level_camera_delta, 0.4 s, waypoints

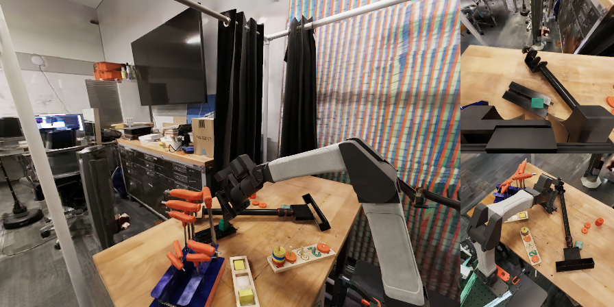R -8 392 604, -56 71 43, 60 -1 80, 51. Camera 470, -1 24 97, 100 2 0

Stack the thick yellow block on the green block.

R549483406499461499499
